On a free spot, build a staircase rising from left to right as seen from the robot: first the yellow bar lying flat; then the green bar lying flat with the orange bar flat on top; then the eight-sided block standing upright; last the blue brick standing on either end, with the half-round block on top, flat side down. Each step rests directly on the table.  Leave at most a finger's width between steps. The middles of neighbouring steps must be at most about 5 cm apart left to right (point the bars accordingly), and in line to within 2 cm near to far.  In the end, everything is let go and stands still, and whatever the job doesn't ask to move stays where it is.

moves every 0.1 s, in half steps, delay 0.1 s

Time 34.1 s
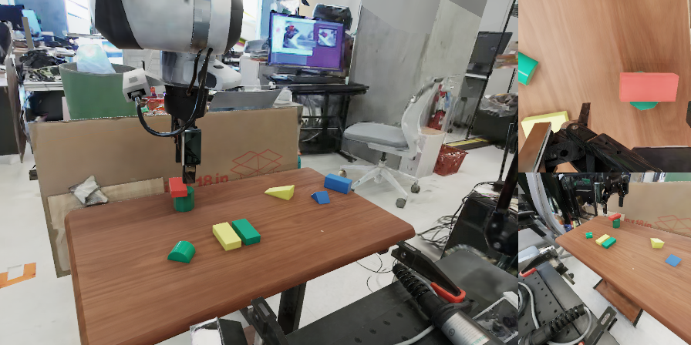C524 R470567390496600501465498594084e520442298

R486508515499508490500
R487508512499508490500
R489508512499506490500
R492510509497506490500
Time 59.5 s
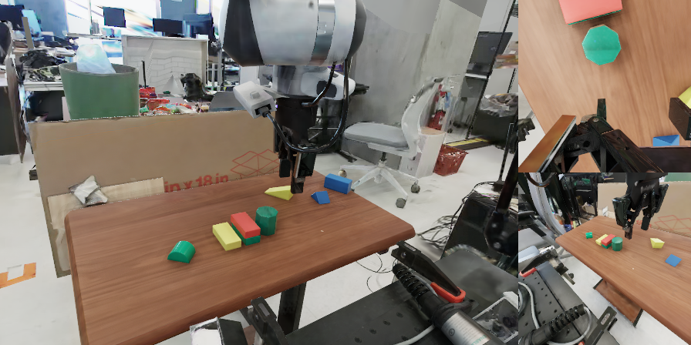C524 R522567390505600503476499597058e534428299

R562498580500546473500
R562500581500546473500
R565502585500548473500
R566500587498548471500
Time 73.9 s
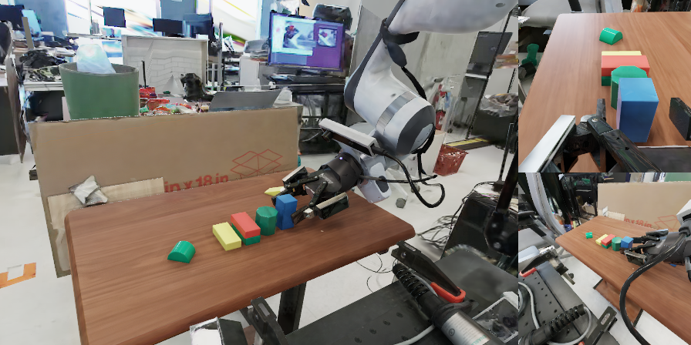C524 R516577383419539456452498588059e573456337

R455416455512522463500
R445430442513526454500
R441448430514528450500
R444460425512530448500
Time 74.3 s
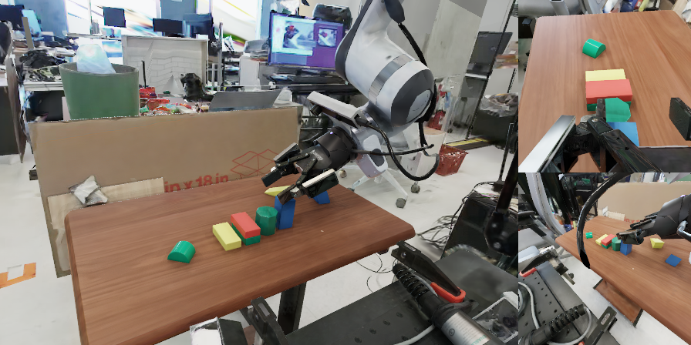C524 R509568383421553468461497592059e568440329

R450472425510530449500
R456478430510530449500
R460484437508532452500
R461488441508532452500
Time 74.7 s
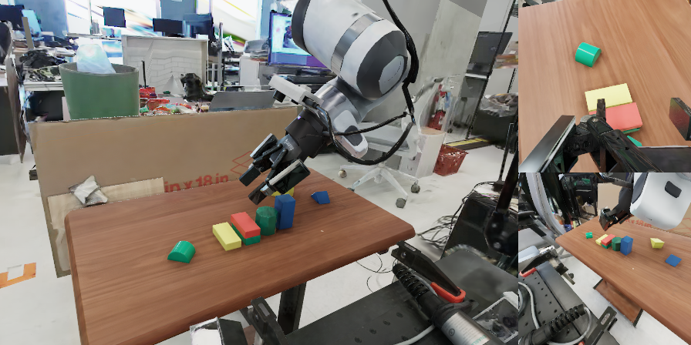C524 R498566376434573483473499596059e558427315

R460492443506532452500
R457496448504532453500
R458500450504530451500
R458504452504530451500
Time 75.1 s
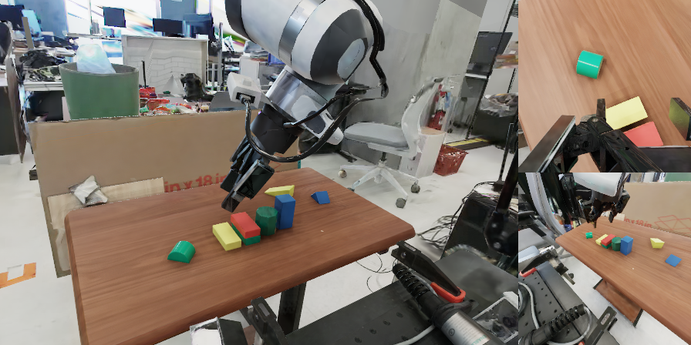C524 R490567369452587494488500599059e549422305

R459508456502530451500
R461512460502530451500
R478510475502522464500
R483516484500520466500
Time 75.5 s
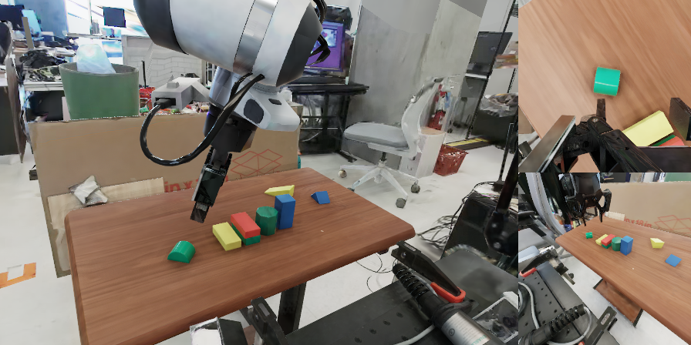C524 R481569362473596499501501600059e539422297

R486518494501520468500
R486520496499518469500
R487514498499514477500
R488514495498510480500
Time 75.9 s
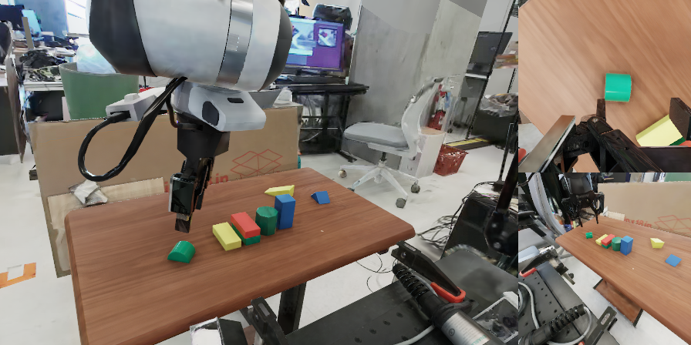C524 R478571359487599502510500600059e531425291

R493512498497510482500
R496510499497508482500
R495508497497508484500
R495508497498506486500
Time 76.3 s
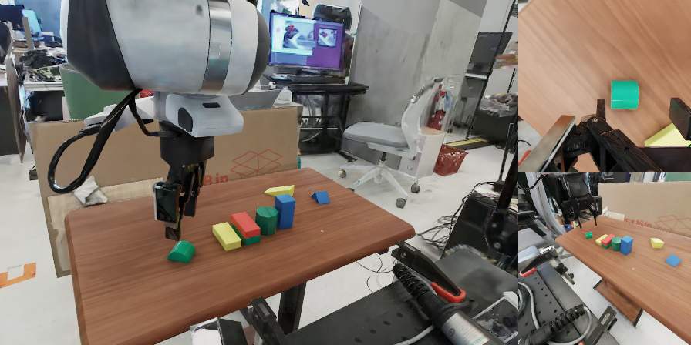C524 R476574357494600501514500599059e526428288

R499508496498506488500
R501510498498504488500
R504504499499504490500
R504500501500502492500
